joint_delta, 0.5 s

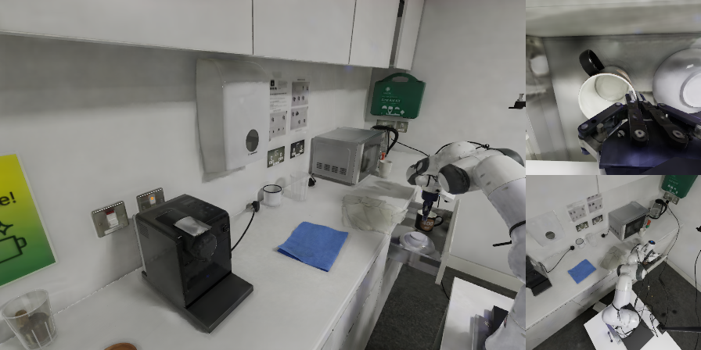R joints -44 61 -28 -71 27 124 -74, 337 -668 -113, -4 -1 -100, -1 100 -1, 5. Camera 226 789 590, 61 -71 -36, -76 -65 0

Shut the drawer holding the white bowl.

R487503515501516511478526
